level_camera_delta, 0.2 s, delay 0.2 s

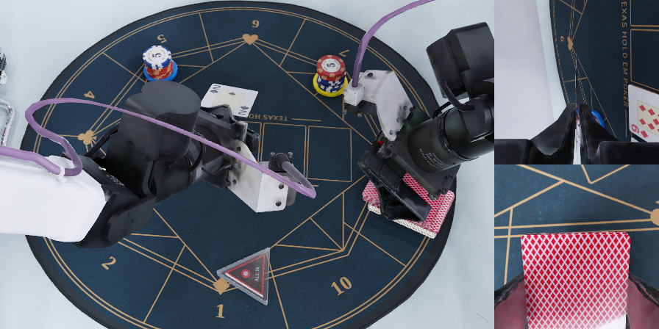R 184 686 426, -46 85 24, 50 2 87, 63. L -28 623 491, 57 44 69, -12 88 -45, 0. Camera 731, 0 83 56, 100 0 0

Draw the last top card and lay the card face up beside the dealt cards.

R502502506501502501494 L516528499487491497499
